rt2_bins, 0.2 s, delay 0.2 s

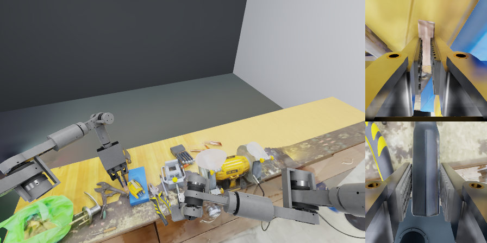R 375 1 34, 42 8 -90, 20 -98 1, 24. L 503 276 19, -34 -23 -91, 56 -83 1, 7. Base. Camera 56 -2 761, 77 0 -64, 0 -100 0

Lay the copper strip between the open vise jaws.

0 128 128 128 128 128 128 203 128 127 152 129 129 129 237 128 128 128
